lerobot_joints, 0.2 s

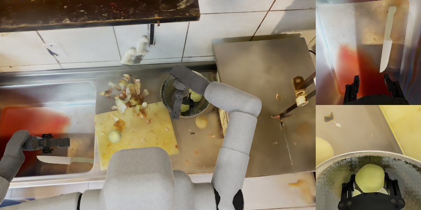R joints 95 23 -129 -69 5 -28 62, 450 -193 299, -11 -12 -99, 34 93 -15, 60. L joints -75 98 107 -106 2 10 -48, 298 478 283, 20 0 -98, -98 0 -20, 55. Camera 12 -29 1476, 36 -2 -93, -6 -100 0
{"right_j1.pos": 95.1, "right_j2.pos": 22.5, "right_j3.pos": -129.2, "right_j4.pos": -68.9, "right_j5.pos": 4.9, "right_j6.pos": -27.7, "right_j7.pos": 61.9, "right_grip.pos": 83, "left_j1.pos": -75.2, "left_j2.pos": 97.6, "left_j3.pos": 106.7, "left_j4.pos": -106.3, "left_j5.pos": 1.9, "left_j6.pos": 9.7, "left_j7.pos": -47.5, "left_grip.pos": 75}

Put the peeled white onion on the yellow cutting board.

{"right_j1.pos": 95.4, "right_j2.pos": 22.5, "right_j3.pos": -129.1, "right_j4.pos": -69.1, "right_j5.pos": 5.0, "right_j6.pos": -27.6, "right_j7.pos": 62.1, "right_grip.pos": 27, "left_j1.pos": -75.2, "left_j2.pos": 97.6, "left_j3.pos": 106.7, "left_j4.pos": -106.3, "left_j5.pos": 1.9, "left_j6.pos": 9.7, "left_j7.pos": -47.5, "left_grip.pos": 76}
